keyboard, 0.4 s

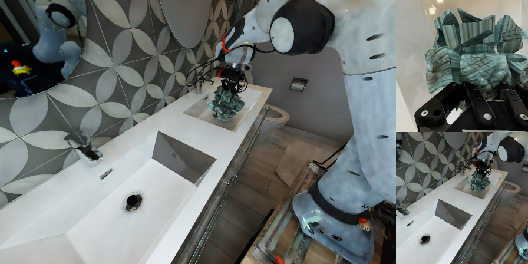R 197 405 839, -5 100 3, -74 -6 67, 31. Camera 446, 0 65 76, 100 0 0

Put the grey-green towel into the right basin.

> f8 x31
